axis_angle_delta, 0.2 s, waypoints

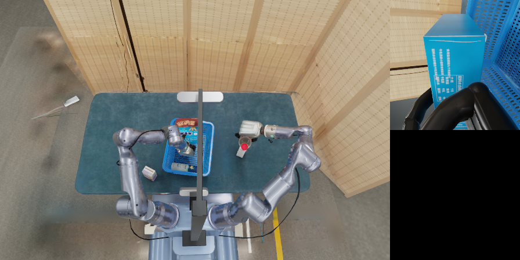R 385 -265 269, -31 6 -95, 28 96 -3, 55, tips -36 86 118, -50 133 130, -45 78 79, -57 79 65, -69 78 49. L 421 51 185, 92 21 -33, -33 -7 -94, 46, tips 16 89 122, 34 129 137, 36 77 86, 48 79 70, 62 79 57. Camera -173 14 1372, 48 -1 -88, 1 -100 2

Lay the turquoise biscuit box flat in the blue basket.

right position: 0.0 0.0 0.0; rotation: -0.84 -0.45 -0.30 0.1; gripper: 0.9; thumb: 0.0 0.0 0.0; index: 0.0 0.0 0.0
left position: -0.2 0.6 -4.4; rotation: 0.63 0.45 -0.64 6.8; gripper: 0.0; thumb: 0.0 0.0 0.0
